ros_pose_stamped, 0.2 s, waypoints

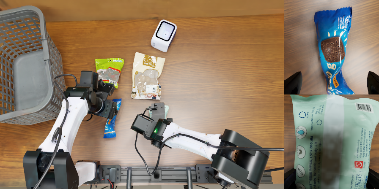R 198 -7 28, 37 -4 -93, 4 -100 6, 70. L 248 203 84, 7 -20 -98, -29 -94 17, 73. Camera 33 34 904, 33 3 -95, -1 -100 -3
right_pose: {position: {x: 0.1983, y: -0.0071, z: 0.0276}, orientation: {x: 0.981, y: 0.026, z: 0.189, w: 0.023}}
right_gripper: {position: 0.0697}
left_pose: {position: {x: 0.2482, y: 0.2034, z: 0.0841}, orientation: {x: 0.984, y: -0.143, z: 0.050, w: 0.092}}
left_gripper: {position: 0.0730}

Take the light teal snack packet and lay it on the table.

right_pose: {position: {x: 0.1958, y: -0.0186, z: 0.0182}, orientation: {x: 0.980, y: 0.017, z: 0.192, w: 0.043}}
right_gripper: {position: 0.0661}
left_pose: {position: {x: 0.2481, y: 0.2032, z: 0.0843}, orientation: {x: 0.984, y: -0.143, z: 0.051, w: 0.092}}
left_gripper: {position: 0.0720}
